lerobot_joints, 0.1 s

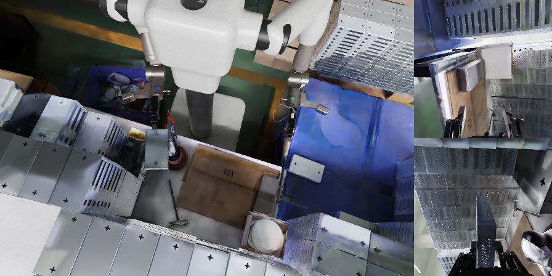R joints -57 16 -15 -106 87 -11 38, 224 -129 315, 95 30 -5, -4 -4 -100, 28. L joints 78 26 -11 -97 -116 -2 -47, 105 431 261, 94 10 -32, 33 -10 94, 57. Camera 537 180 1288, -32 -8 -94, -26 97 0
{"right_j1.pos": -56.5, "right_j2.pos": 16.2, "right_j3.pos": -15.3, "right_j4.pos": -105.6, "right_j5.pos": 87.2, "right_j6.pos": -10.8, "right_j7.pos": 38.3, "right_grip.pos": 40, "left_j1.pos": 78.3, "left_j2.pos": 25.7, "left_j3.pos": -11.4, "left_j4.pos": -97.4, "left_j5.pos": -116.0, "left_j6.pos": -1.5, "left_j7.pos": -46.9, "left_grip.pos": 82}

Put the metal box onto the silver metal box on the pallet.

{"right_j1.pos": -51.1, "right_j2.pos": 19.5, "right_j3.pos": -19.7, "right_j4.pos": -106.5, "right_j5.pos": 83.2, "right_j6.pos": -4.8, "right_j7.pos": 34.1, "right_grip.pos": 0, "left_j1.pos": 77.4, "left_j2.pos": 21.0, "left_j3.pos": -7.0, "left_j4.pos": -102.8, "left_j5.pos": -110.6, "left_j6.pos": -4.0, "left_j7.pos": -47.8, "left_grip.pos": 83}
